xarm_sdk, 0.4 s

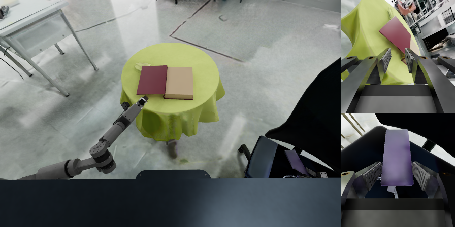R 209 -700 -203, 66 7 -75, 9 -100 -1, 63. L 481 140 85, 87 -27 -42, 16 -66 74, 30. Base. Camera 63 0 656, 52 1 -85, 0 -100 -2
right.set_servo_cartesian([208.5, -700.0, -202.5, -179.6, -41.5, 5.0])
right.set_gripper_position(660)
left.set_servo_cartesian([481.4, 140.2, 84.9, 119.5, -31.9, 56.3])
left.set_gripper_position(321)
base.move(0.0, 0.0, 0.0)

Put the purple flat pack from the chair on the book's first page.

right.set_servo_cartesian([191.4, -694.2, -195.0, -179.3, -41.7, 6.1])
right.set_gripper_position(222)
left.set_servo_cartesian([481.3, 140.3, 84.8, 119.4, -31.9, 56.4])
left.set_gripper_position(339)
